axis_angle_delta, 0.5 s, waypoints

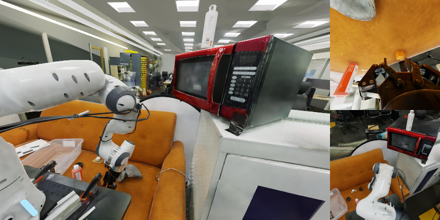R 305 -29 67, -44 32 -84, -62 -78 3, 60. Camera -120 -463 817, 92 18 -34, 22 -97 7

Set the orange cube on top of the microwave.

position: -2.4 -1.5 0.3; rotation: 0.72 0.20 0.67 3.3; gripper: 6.0
